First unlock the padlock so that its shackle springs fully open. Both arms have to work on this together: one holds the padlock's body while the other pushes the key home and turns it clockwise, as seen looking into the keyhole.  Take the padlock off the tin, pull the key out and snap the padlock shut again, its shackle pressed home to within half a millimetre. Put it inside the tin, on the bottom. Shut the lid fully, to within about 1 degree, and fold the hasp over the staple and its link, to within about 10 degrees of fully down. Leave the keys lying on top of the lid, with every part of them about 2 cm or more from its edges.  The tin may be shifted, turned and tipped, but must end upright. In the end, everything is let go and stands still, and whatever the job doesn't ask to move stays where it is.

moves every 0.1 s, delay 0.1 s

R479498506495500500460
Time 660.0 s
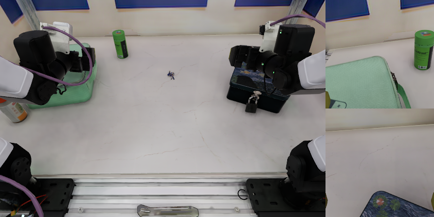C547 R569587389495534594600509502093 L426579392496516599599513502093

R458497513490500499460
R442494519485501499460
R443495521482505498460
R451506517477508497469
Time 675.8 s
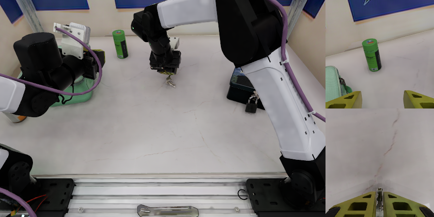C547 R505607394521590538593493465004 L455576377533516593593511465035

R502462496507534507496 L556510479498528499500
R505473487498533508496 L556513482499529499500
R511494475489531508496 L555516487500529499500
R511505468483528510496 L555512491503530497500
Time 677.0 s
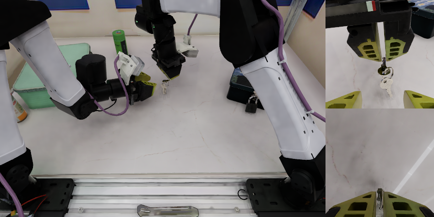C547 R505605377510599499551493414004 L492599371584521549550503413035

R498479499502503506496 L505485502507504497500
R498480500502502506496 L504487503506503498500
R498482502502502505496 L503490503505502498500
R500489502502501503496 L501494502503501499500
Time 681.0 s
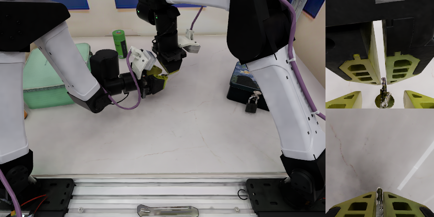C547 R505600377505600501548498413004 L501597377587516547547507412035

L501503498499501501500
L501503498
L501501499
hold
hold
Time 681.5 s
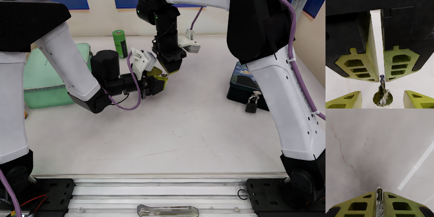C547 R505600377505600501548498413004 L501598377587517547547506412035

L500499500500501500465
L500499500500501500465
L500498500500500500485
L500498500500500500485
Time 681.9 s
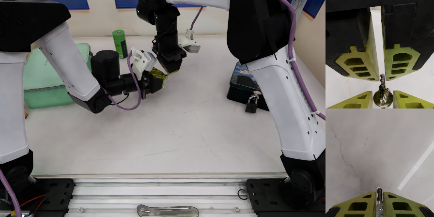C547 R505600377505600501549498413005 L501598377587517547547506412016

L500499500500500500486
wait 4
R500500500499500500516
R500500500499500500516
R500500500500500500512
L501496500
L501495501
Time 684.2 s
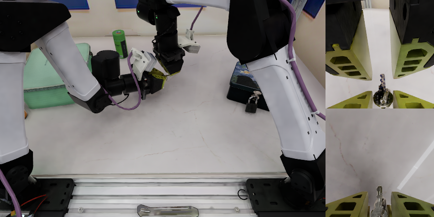C547 R505600377505600501549498413019 L501599377587518547547505412016

hold
hold
hold
R511494503500500500510
R522488505500500500510
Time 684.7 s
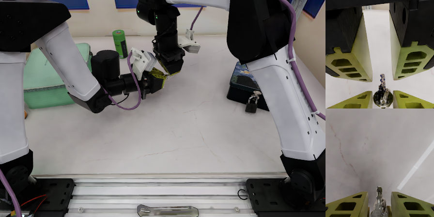C547 R505600377505600501549498413023 L501598377587518547547506412016

R539485502500500500538
R552483499500500500533
R560485490505495496517
R559490486511489493500
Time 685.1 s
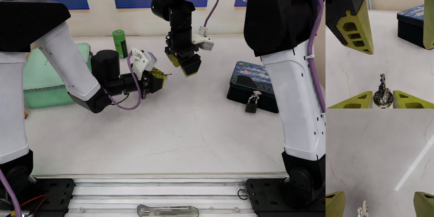C547 R520596375506600498546496411061 L501598377587517547547506412016

R559496479517483488500
R557499481523480485500
R555503482526478483500
R553504485528478482500
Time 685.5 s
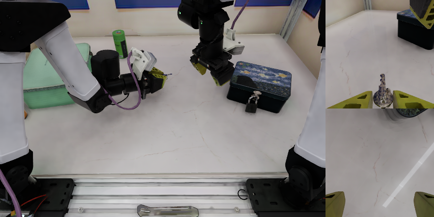C547 R541596360518598512559499419061 L501598377587517547547506412016

R549508486529477481500
R546509487530477480500
R540513491530477479500
R535514496531477478500
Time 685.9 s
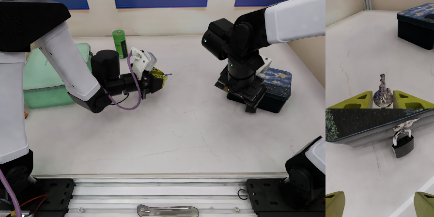C547 R558603347530588537576501435061 L501598377587517547547506412016

R526517503531478478500
R520517508532478478500
R509505515526485485500
R500491520521492492500
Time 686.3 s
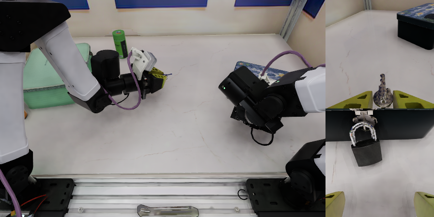C547 R569615341536572560589493455061 L501598377587517547547506412016

R492480524517497498500
R494483517512499499500
R497488511508500499500
R498491508507500499500
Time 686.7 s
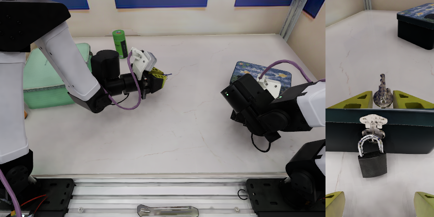C547 R567611345535565567590496456061 L501598377587517547547506412016

R498493506505500499500
R499496504504500500500
R501499501
hold
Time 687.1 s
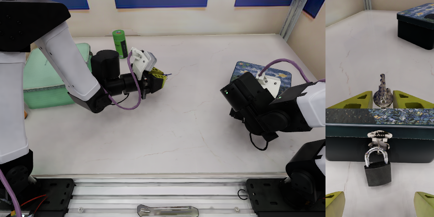C547 R567609347535561571590499456061 L501598377587517547547506412016

R502502498
R501502498
R501502499
R501502499
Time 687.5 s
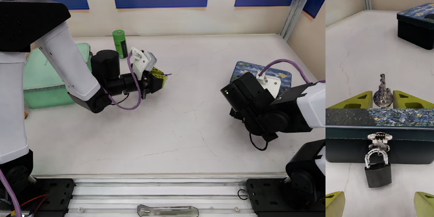C547 R567609347535561571590498456061 L501598377587517547547506412016

hold
hold
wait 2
R503505510
R507510520499501500500
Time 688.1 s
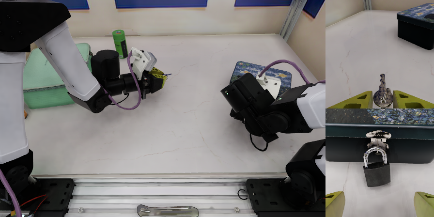C547 R567609347536561571590498457061 L501598377587517547547506412016

R509515527
R505516530
R499511529501497503500
R495503529503496504500
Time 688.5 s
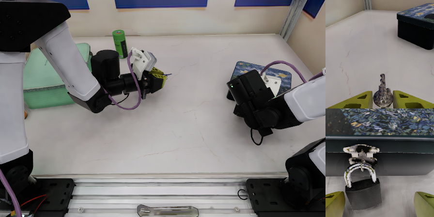C547 R574615353541562567587493452061 L501598377587517547547506412016

R491500530503500504500
R490497533503505504500
R489496537503509504500
R493496536504513504500
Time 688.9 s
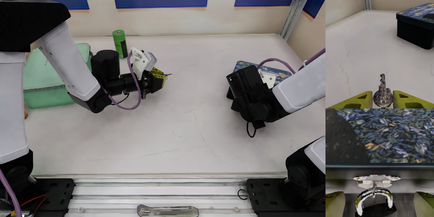C547 R571615362542562566587494451061 L501598377587517547547506412016

R500498531503516503500
R505501524501517502500
R507502516500514501500
R508503510499512500500
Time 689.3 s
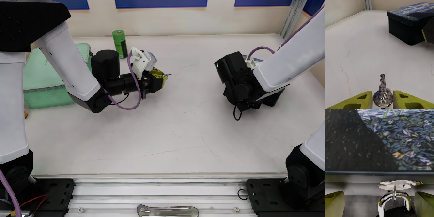C547 R570614371547561564581499441061 L501598377587517547547506412016

R508505506498511499500
R505506501500505498495
R503507497502500497495
R502507494503498497500
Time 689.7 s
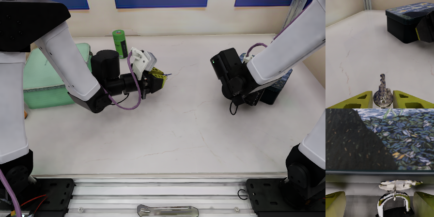C547 R571615372551560562578498438056 L501598377587517547547506412016

R499506495504496496493
R496503498506494496493
R493503498506492495500
R493503499505494496500
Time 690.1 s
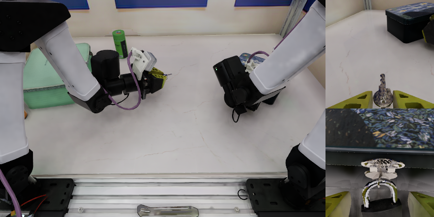C547 R571616369549556566581498441050 L501598377587517547547506412016

R495501503504496497500
R496499505503498499500
R498501503
R499503500
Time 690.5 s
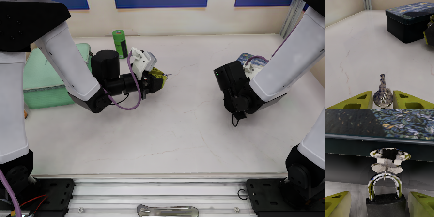C547 R570616370548553570583499444050 L501598377587517547547506412016

R500504499
R500504499
R499503499
hold
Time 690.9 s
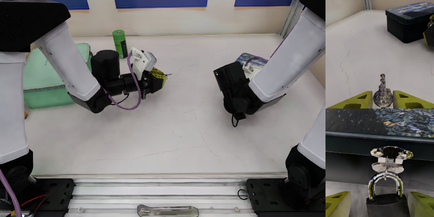C547 R570617370548553570583498444050 L501598377587517547547506412016

hold
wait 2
R500500497497498502500
R500501494493496504500
R500501494493496504500
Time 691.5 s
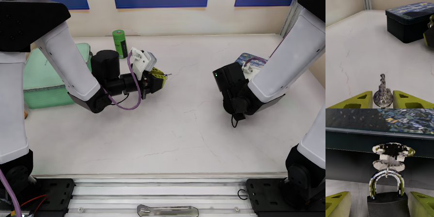C547 R570617370548554570583497445050 L501598377587517547547506412016

R499501492491493505494
R500503490488492506494
R501504490489493505500
R499504492491495505500
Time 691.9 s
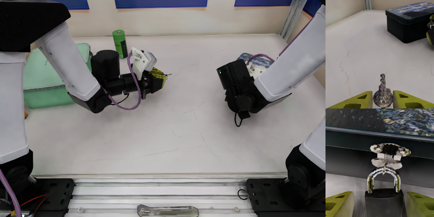C547 R570615369542559569586498449044 L501598377587517547547506412016

R498507493493496503500
R499506494494497502500
R500503496495498502500
R500503496496498502500
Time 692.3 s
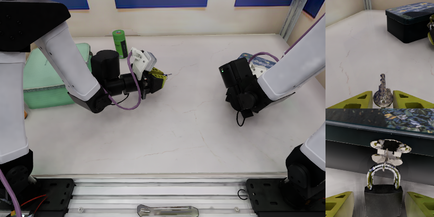C547 R569617368540562568587497451044 L501598377587517547547506412016

R500501497497499502500
hold
hold
hold
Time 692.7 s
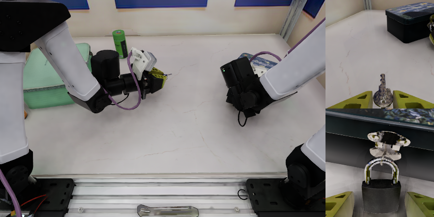C547 R569617367538564566588497452044 L501598377587517547547506412016

hold
R500499502
R500498502
R500498502501500501460
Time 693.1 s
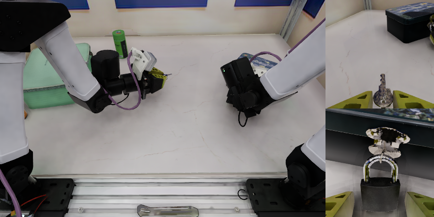C547 R569617367538565566588497452044 L501598377587517547547506412016

R500498502501500501460
R500499502501500500469
R500498501501500500469
R500498501501500500469
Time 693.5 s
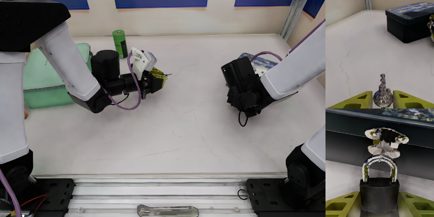C547 R569617367538565566588497452031 L501598377587517547547506412016

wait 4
R498497500494503505490
R496496498487506511490
R494494498481509516490
R492495494478511519490
R493499488474512519490
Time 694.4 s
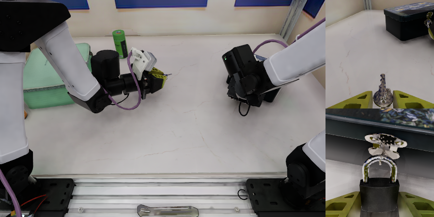C547 R568614369533576557585502447031 L501598377587517547547506412016

R494502483472512520490
R494502482471512520490
R493504481470512520490
R492506480469511520490 L504500498
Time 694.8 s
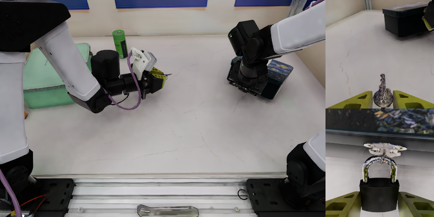C547 R567610369521590537578508438031 L501598377587517547547506412016

R492506480468511520490 L509499495
R492503481468511520490 L518499490
R491501482468511520490 L524499487499498500490
R490500481468511521490 L532499485498497499490
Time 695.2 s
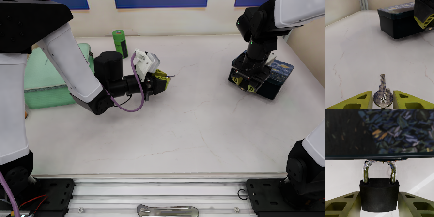C547 R566609370505599515570507429031 L506598373588518545545506411016

R490500479468512521490 L536499484498495499490
R490501478473509517490 L539499487498493499490
R490501478478507512490 L540499491497492499490
R489501478483504508490 L541502495497491499490
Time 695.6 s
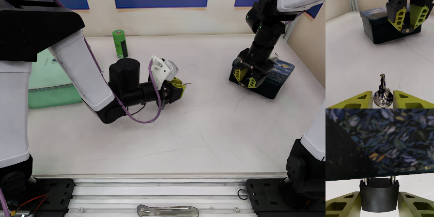C547 R566608370490600498564504423031 L519597363588517545545506411016

R490502481486503506490 L540509496495490501490
R493503483488503504490 L541518497494490502490
R494504485489503503490 L541526497492490504490
R494504486490503503490 L540531501492490504490
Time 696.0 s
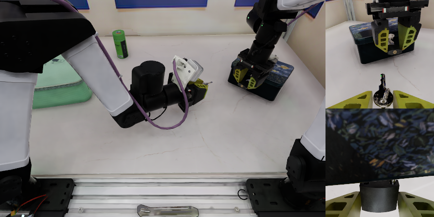C547 R564607368488599494563503423031 L534594358586514549549504413016

R495504488491503502490 L540533503492490504490
R497501490493502502490 L540535507492489504490
R498500493496501501490 L540538509492489505490
R499500495 L525533509493491505490
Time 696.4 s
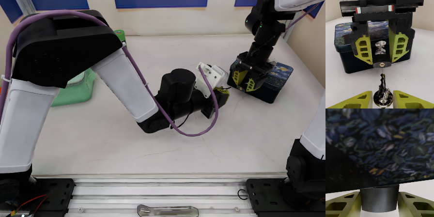C547 R563608366485598488561499421031 L549598357583516554555500416016

R500500497 L510529508494493505490
R500501498 L499526507495495505490
L499523506497496504490
L500521506497497503490
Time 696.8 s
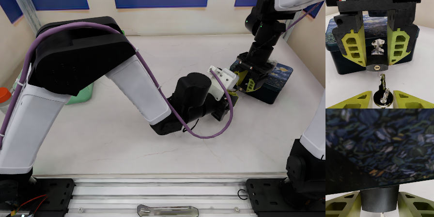C547 R563608365485598487561499421031 L551600358580519557558499418016

L500520505498498503490
L500517504498499503490
L500510502
L501502501
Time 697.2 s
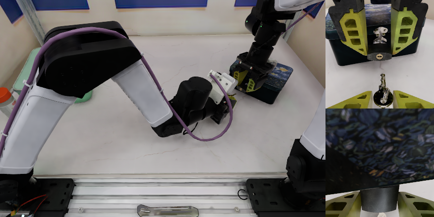C547 R563608365485598487561499421031 L551606358579523557559499419016

L502498501
hold
hold
hold
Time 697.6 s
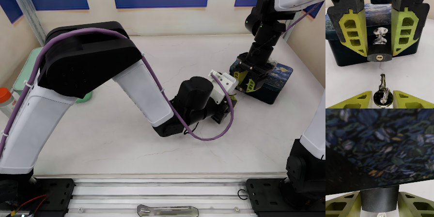C547 R563608365485598486561498421031 L551605358579523557559499419016

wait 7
L502499502
L505498505
L505498504
L505498506500500499490
L504500506
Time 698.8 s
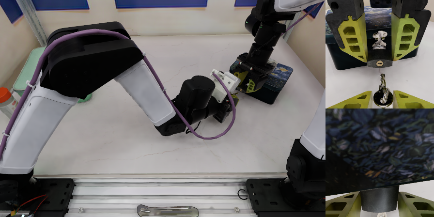C547 R563608365485598486561498421031 L553604359579521557559498419016

L504501507
L504501507
L504501508
L504501507499499500490
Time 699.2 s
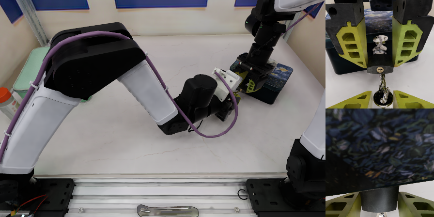C547 R563608365485598486561498421031 L555604361579520558559498420016

L502503506
L500503504
L499503502
L499502502
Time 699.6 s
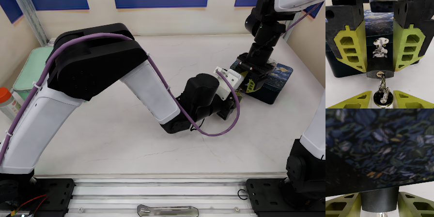C547 R563608365485598486561498421031 L556604361579520558560498420016

L499501502
L499502502
L499501502
L500500502
hold
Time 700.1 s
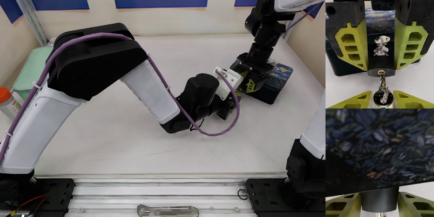C547 R563608365485598486561498421031 L555605362578521558560498420016

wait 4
L500501500
hold
L501502500500501501490
L502502500
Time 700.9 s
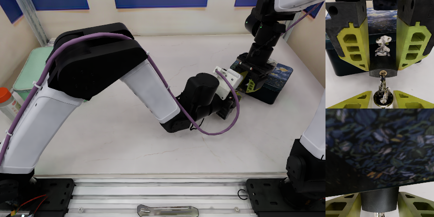C547 R563608365485598486561498421031 L555605362578521558560498420016

L502501501
L503502501
L503502502
L503503502
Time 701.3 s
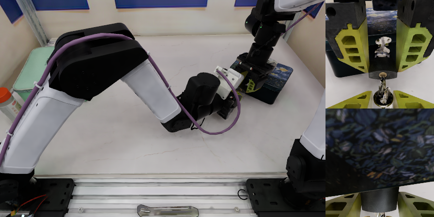C547 R563608365485598486561498421031 L556605363578521558560498420016

L502502502
L501502501
hold
L501502499
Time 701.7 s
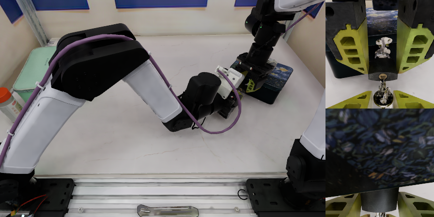C547 R563608365485598487561499421031 L557605363578521558560498420016

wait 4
R499499497498500501490 L502500501
R497498494497500501490 L503500503
R495498492496500502490 L504500504500500500490
R493498489495500503490 L504499505
R492498487494500504490 L504498505501499499490
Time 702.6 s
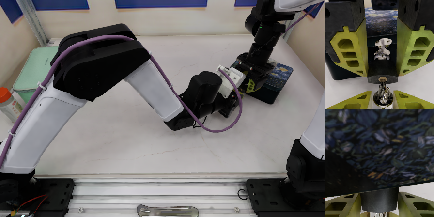C547 R563608365485598487561499421031 L558605364579522558560497420016

R491497485493500505490 L504497506
R489497483492500506490 L504496507
R487497481491500506490 L504495507
R487497481491500506490 L502495506
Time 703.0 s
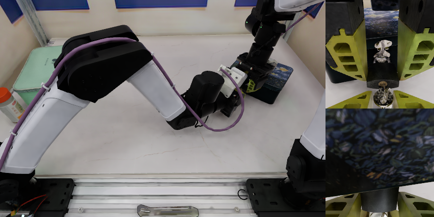C547 R563608365485598487561498421031 L560606365579522558560497420016

R487497481491500506490 L501495505
R487496481491500507490 L501494505
R487496481491500507490 L501494505
R487497480491500507490 L500494505
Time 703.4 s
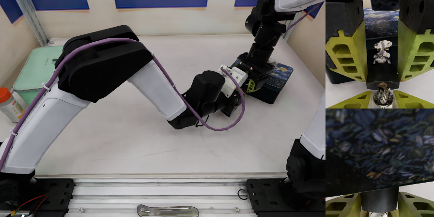C547 R564608365485598487561498421031 L560606365579522558560497420016

R486497480491500507490 L500494505
R486497480491500507490 L500494505
R486497480491500507490 L500495505
R486497481491500506490 L500494505
R486497481491500506490 L500494505
R487496481491500507490 L500495505512501507490
R487497481491500506490 L500494506523503515490
R486497481491500506490 L499494506533505523490
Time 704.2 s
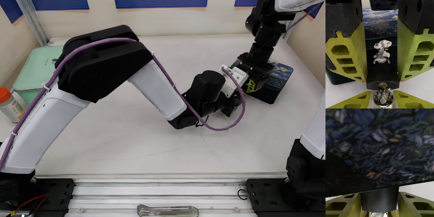C547 R564608365485598487561498421031 L560606365579522558558506419016

R486497481491500507490 L499494506538505527490
R486496481491500507490 L499494506540505529490
R486496481491500507490 L499493506542505530490
R486497480491500507490 L499493505542505530490
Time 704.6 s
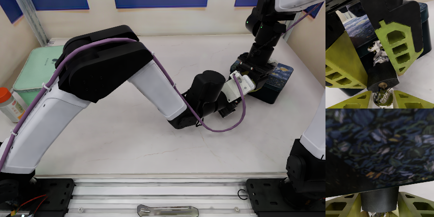C547 R564608365486598487561498421031 L560605365578522558544547423016

R486497480491500507490 L499493505543505530490
R486497480491500507490 L499492505543505530490
R486496480491500507490 L499492505543504530490
R486496480491500507490 L499492504543504530490
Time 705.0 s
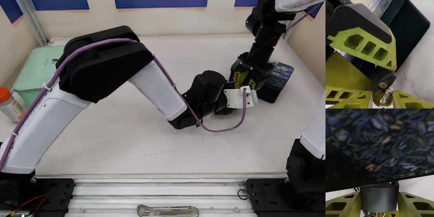C547 R564608365486598487561499421031 L560605365578520559519582447016

R486496480491500507490 L500492504543504529490
R485496480491500507490 L500492504532502521490
R486497479491500507490 L500492504521500512490
R485496479491500507490 L500493503512499506490
